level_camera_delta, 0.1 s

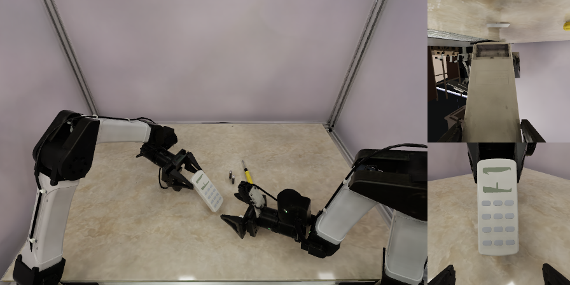R 49 565 380, -84 23 49, 50 1 86, 82. L -59 517 443, 84 24 -48, 49 0 87, 53. Camera 644, 0 64 77, 100 1 0

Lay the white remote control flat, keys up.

R474499515502499502492 L500500500500500500459
